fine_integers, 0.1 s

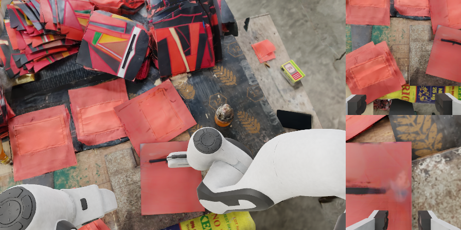R 401 -59 53, 0 0 -100, -24 -97 0, 32. L 327 283 302, 0 -1 -100, 3 -100 1, 78. Camera 252 76 987, 34 -11 -93, -29 -96 0
40125,-5872,5288,31184,-3804,-54,3205,32693,28285,30187,31342,403,-56,7758

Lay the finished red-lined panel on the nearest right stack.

39980,-6073,4509,31118,-3800,-34,3389,32692,28285,30186,31342,403,-56,7800
